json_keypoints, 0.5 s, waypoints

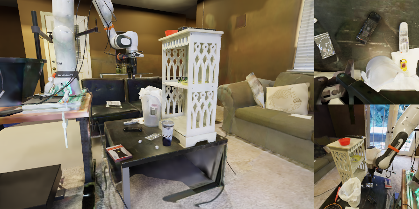R 413 153 428, -4 4 -100, -16 99 5, 83. Camera 184 -1166 517, 31 93 -21, 95 -32 0
{"arm": {"points": [418.1, 148.0, 547.9, 421.5, 101.9, 425.7, 404.5, 203.6, 430.5]}}

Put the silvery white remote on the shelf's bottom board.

{"arm": {"points": [418.8, 231.3, 357.7, 437.6, 189.4, 235.4, 418.6, 290.7, 241.4]}}
